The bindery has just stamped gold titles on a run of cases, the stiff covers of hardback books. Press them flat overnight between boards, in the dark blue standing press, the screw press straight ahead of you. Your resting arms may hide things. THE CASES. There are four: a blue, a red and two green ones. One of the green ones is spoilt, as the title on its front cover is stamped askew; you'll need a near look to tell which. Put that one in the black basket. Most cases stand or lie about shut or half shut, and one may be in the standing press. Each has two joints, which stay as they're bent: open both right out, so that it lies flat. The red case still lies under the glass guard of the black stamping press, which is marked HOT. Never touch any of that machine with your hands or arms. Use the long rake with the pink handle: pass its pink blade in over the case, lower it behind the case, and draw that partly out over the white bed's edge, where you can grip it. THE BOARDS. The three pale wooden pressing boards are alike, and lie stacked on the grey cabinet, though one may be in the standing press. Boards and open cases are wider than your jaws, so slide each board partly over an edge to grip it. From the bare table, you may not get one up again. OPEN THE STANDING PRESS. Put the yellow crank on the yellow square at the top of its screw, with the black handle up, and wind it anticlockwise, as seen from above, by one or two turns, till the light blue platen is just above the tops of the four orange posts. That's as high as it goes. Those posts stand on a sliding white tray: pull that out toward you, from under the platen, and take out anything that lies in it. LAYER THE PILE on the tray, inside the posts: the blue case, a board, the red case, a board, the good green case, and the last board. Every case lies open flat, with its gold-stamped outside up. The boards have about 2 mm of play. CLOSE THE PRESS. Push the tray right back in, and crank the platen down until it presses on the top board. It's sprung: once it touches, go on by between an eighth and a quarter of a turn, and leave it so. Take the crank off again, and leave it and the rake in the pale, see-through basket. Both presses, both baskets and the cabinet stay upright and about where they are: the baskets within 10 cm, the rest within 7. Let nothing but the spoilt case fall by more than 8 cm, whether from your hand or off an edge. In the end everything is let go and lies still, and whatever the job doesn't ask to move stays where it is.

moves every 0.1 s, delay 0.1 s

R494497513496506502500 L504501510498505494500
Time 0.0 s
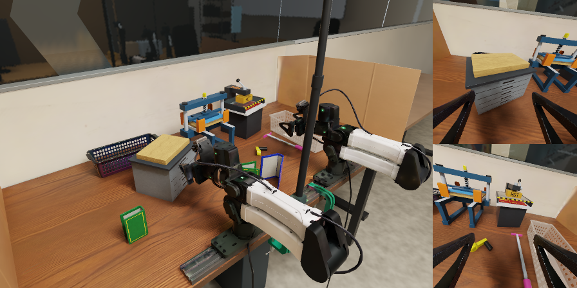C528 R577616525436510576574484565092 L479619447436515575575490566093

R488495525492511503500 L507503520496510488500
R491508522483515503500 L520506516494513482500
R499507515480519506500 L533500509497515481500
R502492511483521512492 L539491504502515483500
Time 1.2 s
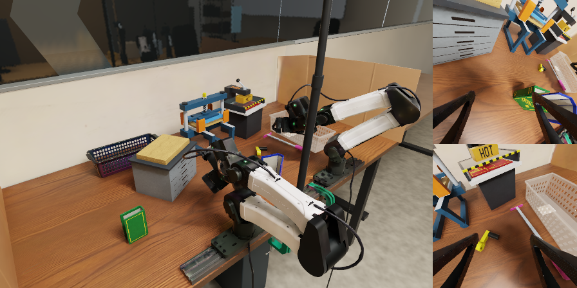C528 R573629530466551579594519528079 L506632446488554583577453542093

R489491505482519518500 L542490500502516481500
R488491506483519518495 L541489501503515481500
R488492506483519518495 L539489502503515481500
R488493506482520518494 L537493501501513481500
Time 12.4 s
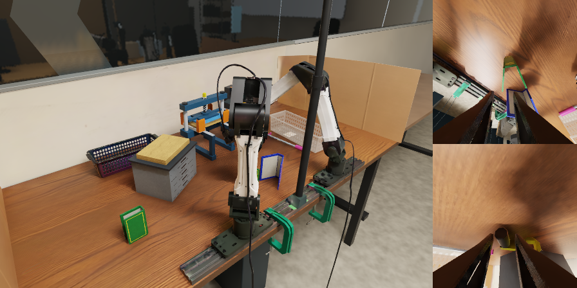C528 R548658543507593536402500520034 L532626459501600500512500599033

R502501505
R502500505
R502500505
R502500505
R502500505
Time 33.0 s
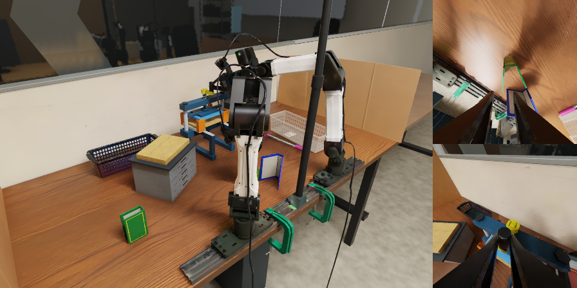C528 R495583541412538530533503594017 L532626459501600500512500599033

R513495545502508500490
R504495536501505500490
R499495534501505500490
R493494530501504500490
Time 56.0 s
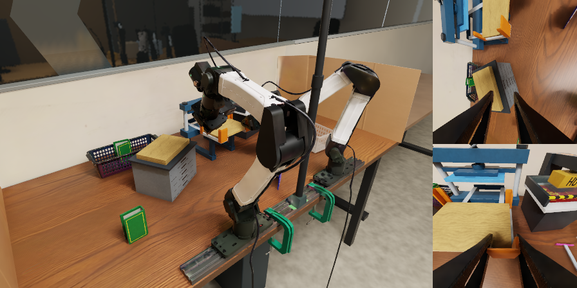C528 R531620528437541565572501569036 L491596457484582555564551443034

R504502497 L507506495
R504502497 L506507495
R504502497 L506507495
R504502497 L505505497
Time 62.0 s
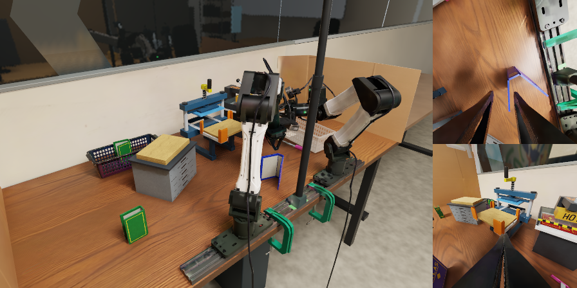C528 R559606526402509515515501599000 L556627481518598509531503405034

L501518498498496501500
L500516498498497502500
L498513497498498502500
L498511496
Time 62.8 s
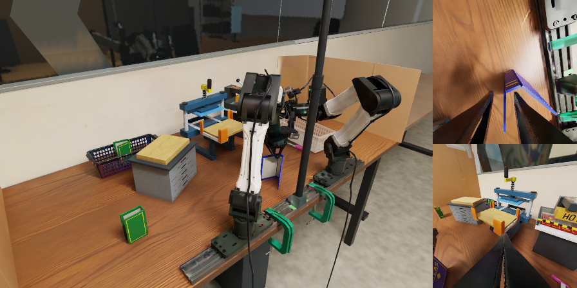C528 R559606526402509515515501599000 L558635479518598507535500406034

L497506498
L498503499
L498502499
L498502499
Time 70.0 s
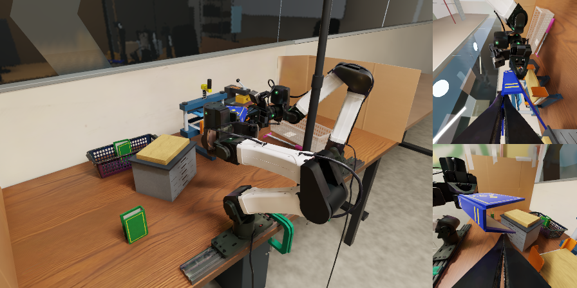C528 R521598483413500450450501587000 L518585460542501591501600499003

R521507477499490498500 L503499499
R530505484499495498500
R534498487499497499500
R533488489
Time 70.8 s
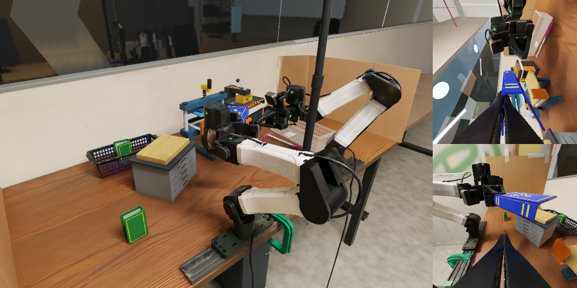C528 R538596472418503442442506582000 L519585459544500590500600499003

R512458501503502506500
R505463503503502507500
R501471504504501507500
R499484504502501504500
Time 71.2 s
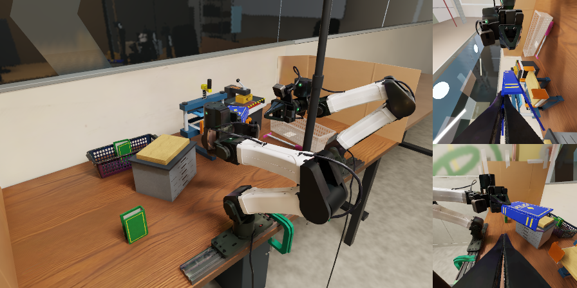C528 R543589471418502443443504582000 L519585459544500590500600499003

R498486504501501503500
R498485504502501503500
R498485504502501503500
R498488503501501503500
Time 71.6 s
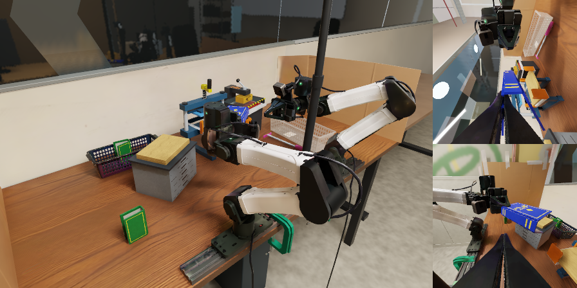C528 R543588472417501444444503583000 L519585459544500590500600499003

R499494502
R500497501
hold
hold
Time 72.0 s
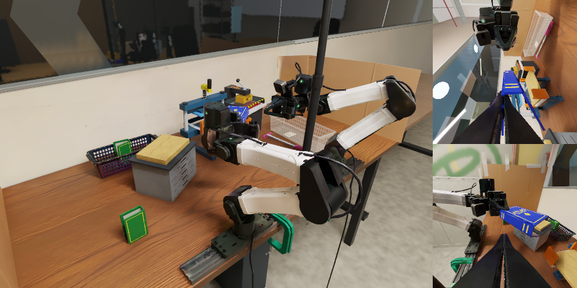C528 R542586472417500444444501583000 L519585459544500590500600499003

hold
R501499511502493502500
R502500521504487504500
R495505526503486502500
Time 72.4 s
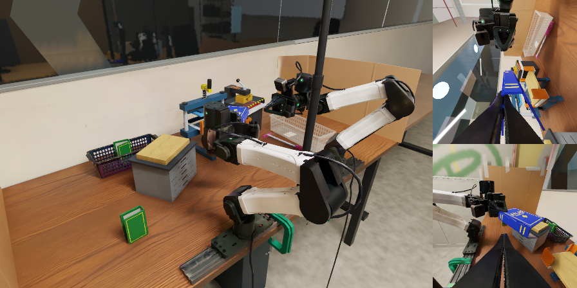C528 R542584476417498444444496583000 L519585459544500590500600499003

R490514524500488497500
R491511517499491497500
R482507512500495499500
R472507509499498500500
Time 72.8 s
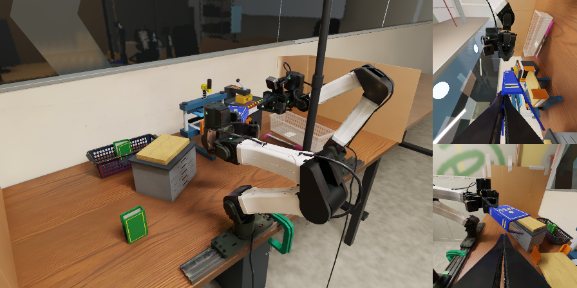C528 R538586485423499437437497577000 L519585459544500590500600499003

R472507507
R470509504498500497500
R470508503498500497500
R470507504
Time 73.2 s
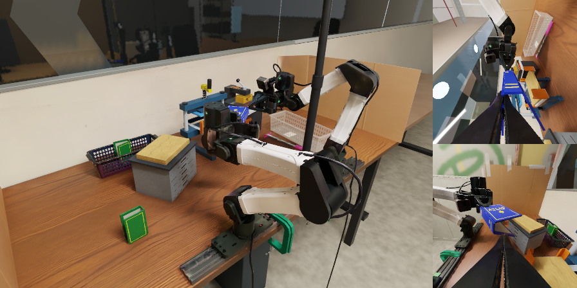C528 R529587489424499435435498576000 L519585459544500590500600499003

R478508502
R481507500
R483506499
R483507499500500500500
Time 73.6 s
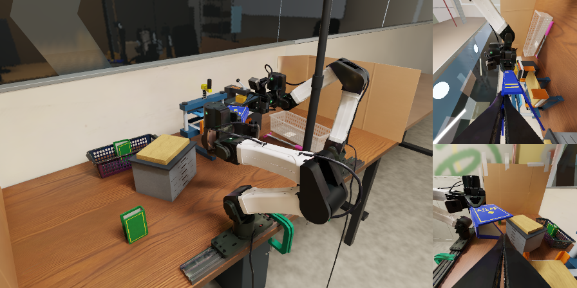C528 R523588490424499435435500576000 L519585459544500590500600499003

R485508499
R486507498500499499500
R487507497
R487507497
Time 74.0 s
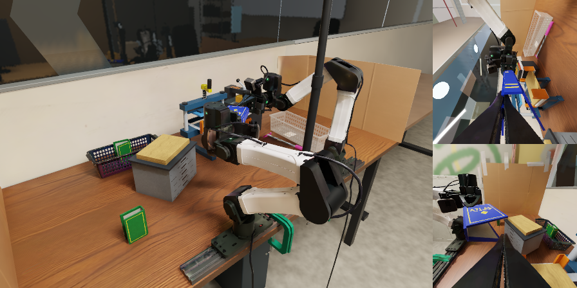C528 R519589491425499434434499575000 L519585459544500590500600499003

R488509497499499498500
R490509497
R493508497
R495506496
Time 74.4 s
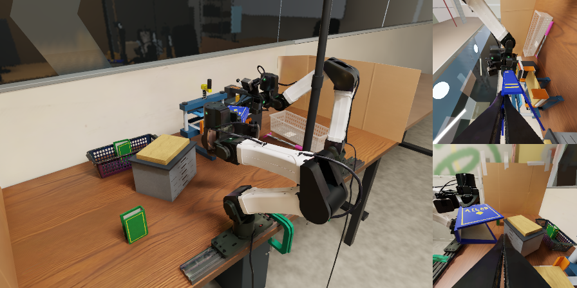C528 R517590492425499434434500575000 L519585459544500590500600499003

R495506496
R496506496
R496507496
R497506497
R498505499
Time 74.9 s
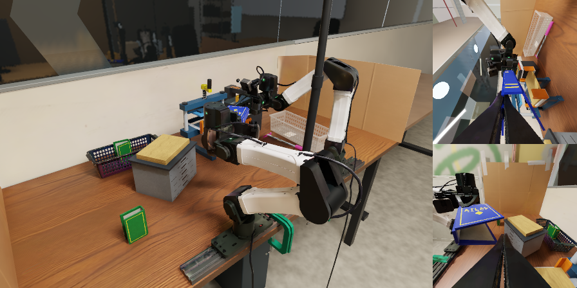C528 R516590491426499433433500574000 L519585459544500590500600499003

R499503499
R499502499
R500502499
hold
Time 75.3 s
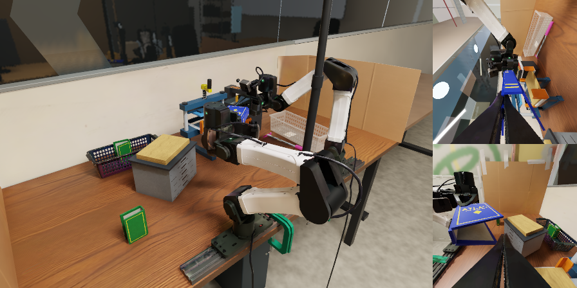C528 R516591491425500434434500575000 L519585459544500590500600499003

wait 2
R498503497499502499500
R495504495499503498500
R494503491499503498500
R496502489500503500500
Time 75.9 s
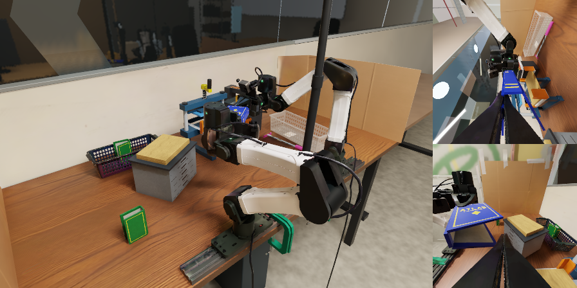C528 R514591489425500434434501575000 L519585459544500590500600499003

R497500487
R498499485
R500498483501500501500
R503497481501499502500
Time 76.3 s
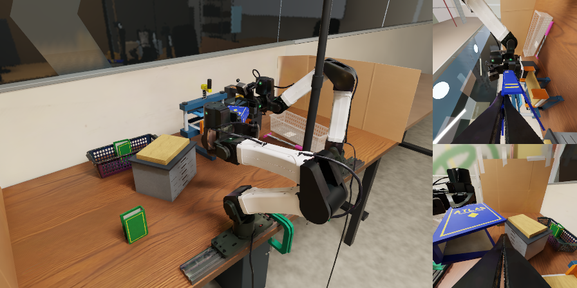C528 R512592485424501435435502576000 L519585459544500590500600499003

R506495485501498503500
R508492490502498504500
R516499493502499504500
R525507492502499504500
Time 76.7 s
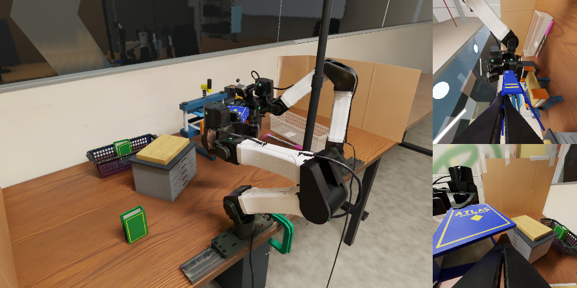C528 R512593481425500434434501575000 L519585459544500590500600499003

R532512491
R534513491
R536513491500499499500
R537513491499498498500
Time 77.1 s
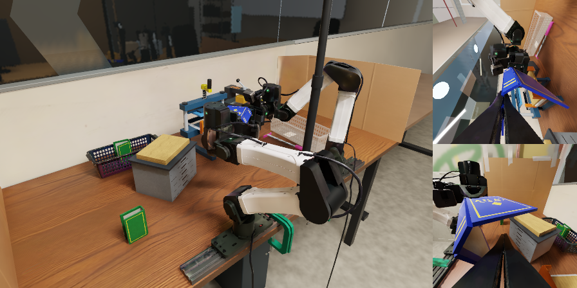C528 R519597478425500434434500575000 L519585459544500590500600499003

R539509490499498498500
R540506489498498497500
R538495489499498498500
R536487489499497499500
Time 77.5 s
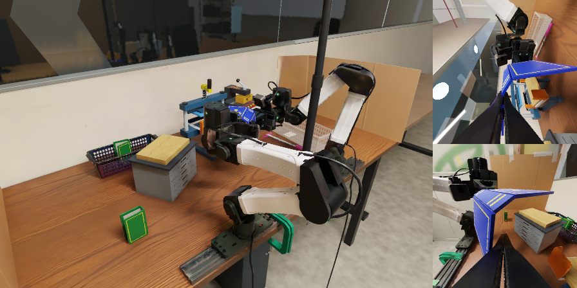C528 R529601476424502435435504576000 L519585459545500589500600499003

R531478491500497501500 L498500501
R527473492501498502500 L498500501
R522468494502498504500 L498500501
R518460495504498507500 L498500501
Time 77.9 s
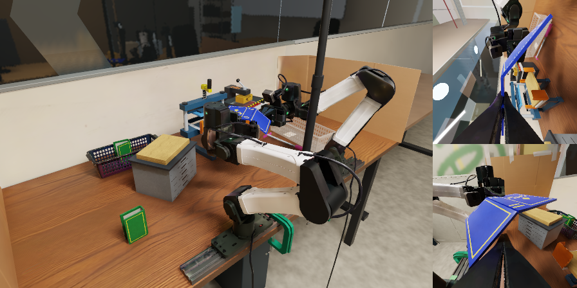C528 R537595474423503436436508577000 L520585459546500589500600499003

R512466496504498507500 L498500501
R509474497504497507500
R507485498502497505500
R506487498502497505500
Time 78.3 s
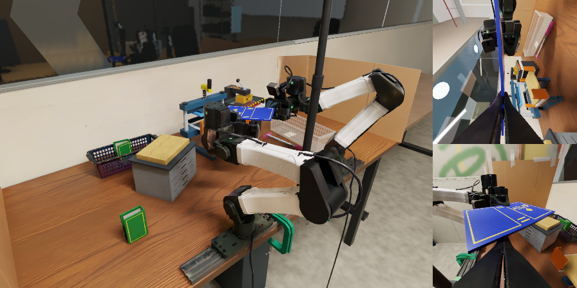C528 R539589473423502436436505577000 L519585459544500590500600500003

R506487498502498505500
R506489498502498504500
R505490498501498503500
R504490498501498503500
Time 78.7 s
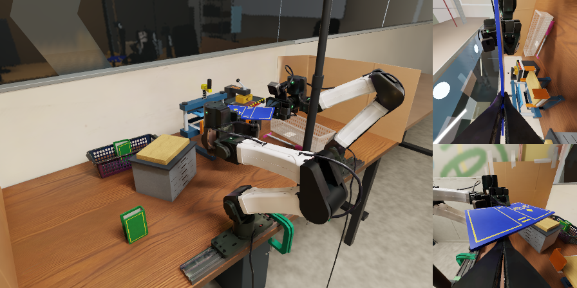C528 R540588473423501436436504577000 L519584459544500590500600500003

R503491498501498503500 L501502500
R502493499 L500503500
R501494499 L500503500
R501495499 L500504500
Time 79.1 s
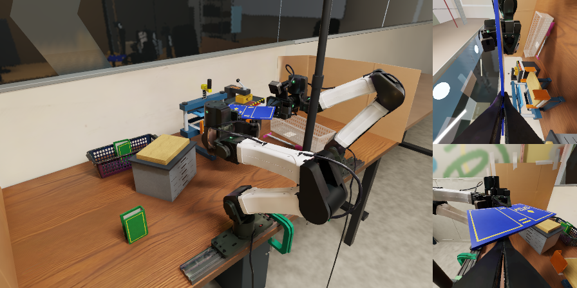C528 R541587473424501434435503576000 L519584459545500589500600500003

R500495500 L500504500
R500495500 L500504500
R500496500 L499504500
R500496500 L499504500
R500496500 L499504500
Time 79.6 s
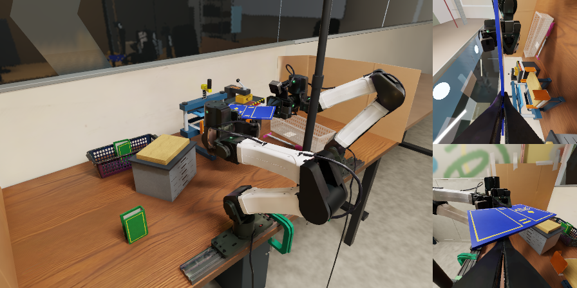C528 R541587473425500434434502575000 L520584459545500589500600500003

R500497500 L499504500
R500497500 L499504500
R500497500 L499503501
R500497500 L499503501
R500497500 L499503500
R500498500 L499504501
R500498500 L499503501
R500498500 L499504501
L499504501
L499504501
L499504501
R509508508499501498500 L499504501
R518517516497500496500 L499504501
R516518513497500495500 L499504500
R512532513501503492514 L498505501498499499498
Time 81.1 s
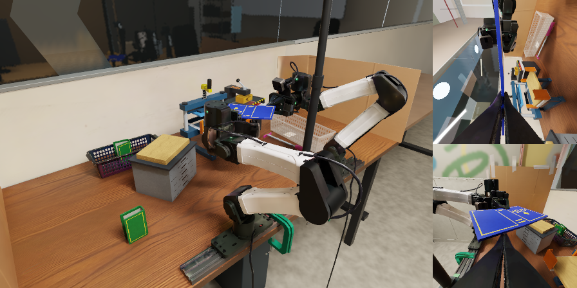C528 R544585476423499436436498577000 L519584460545500589500600500003

R509544517505507490507 L497504502498498497498
R500545521516511497500 L490500496499491498498
R492540520525511503500 L485501490499485497498
R487538520528513503500 L481498485501481500498
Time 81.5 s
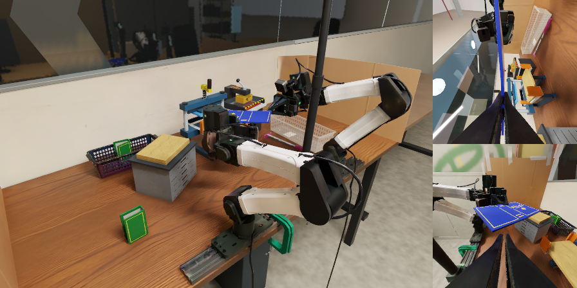C528 R547589480420507440440498580005 L517589460538503592503600495003

R484541522526515500500 L481494484503480501498
R484543522524516498507 L481495483503480501498
R484545521522516496507 L481495483502480501498
R485547520521517494500 L482495483502480500498
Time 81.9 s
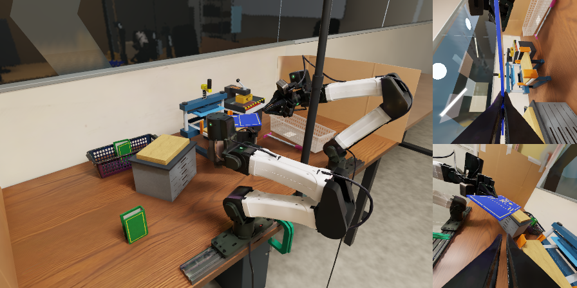C528 R543590486412514455453467582009 L509591454514504599503600496003

R487551520520518493500 L482494483503481501498
R488556521519520491500 L485492483504482503498
R490563522518521489500 L487491484504483504498
R491569522517522487508 L495490490503490503498
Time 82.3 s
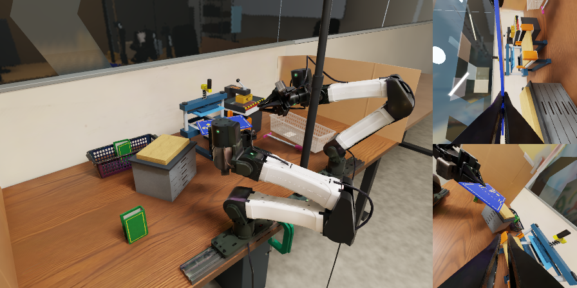C528 R539589489405516472468442575011 L502593449491503600502600497003

R491571523517522486508 L499490495503496502498
R492571524517523486500 L503490498
R494573524518523486500 L504490498
R498572520511519484500 L506489498503501501498
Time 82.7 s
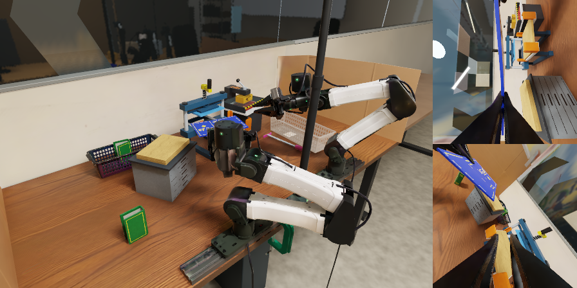C528 R535591493401514492484425565019 L499593448483503599502600497003

R502571517504514482500 L506489499503501501498
R502571517506515482500 L506490499
R499572515511516484500 L505492500
R501574513508514483508 L505493500
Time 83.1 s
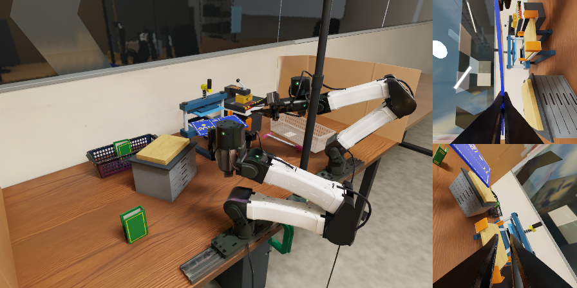C528 R533592496401512507494418556019 L500592447483501598500600499003

R505574512504512480508 L504494500
R504572514507514482500 L503494499
R501572513512516483500 L502494499
R503576512509514481500 L502496500
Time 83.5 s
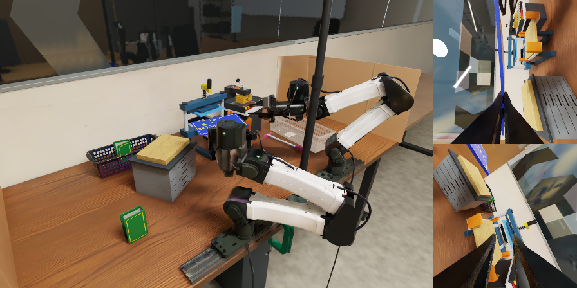C528 R530594499402508518502412548026 L500591447483501598502600500003

R508575512504512479500 L502498500
R508571513508514481500
R505571513513516483500
R507576511510514481500
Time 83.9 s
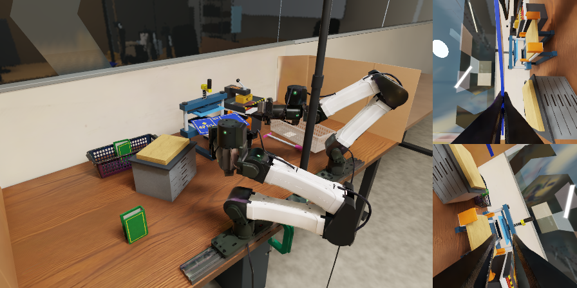C528 R528595501404503528508408538026 L500591447483500599501600500003

R512577511506512478500
R511571511509514480500
R508571512514517482500
R510576511511515479508
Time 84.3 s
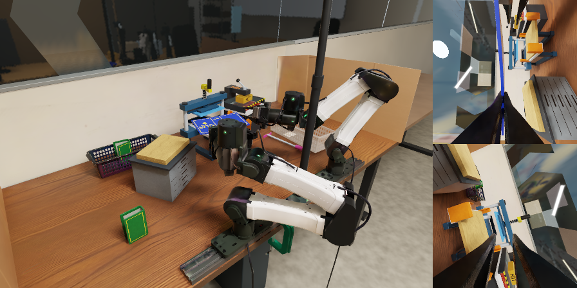C528 R526597503407497538514405528026 L501590447483500599501600500003

R515576510506512475508
R514570509509511478500
R509571506512511480500
R510576505510510477500
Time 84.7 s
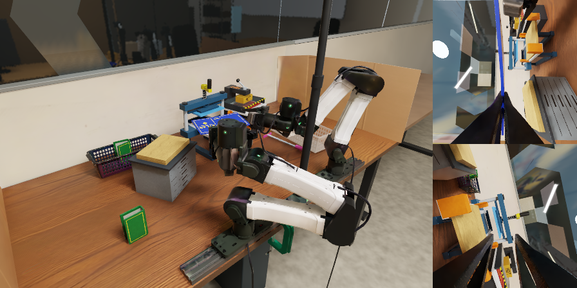C528 R524601505412493546517403517034 L501590447483500599501600500003

R515572504506508475500
R518560504504507478500
R515560505503506479500
R512564505503505478500
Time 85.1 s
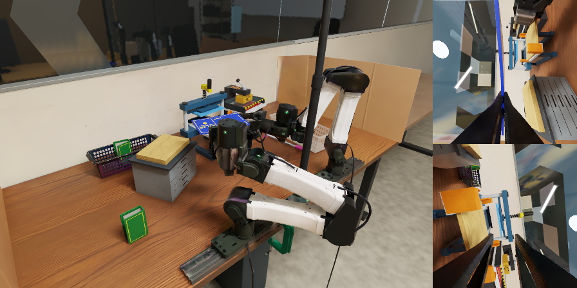C528 R523606506414493551513401510034 L501590447483500599501600500003

R511564506503505478500
R511559506502505480500
R511555507502505481500
R511552507502505482500
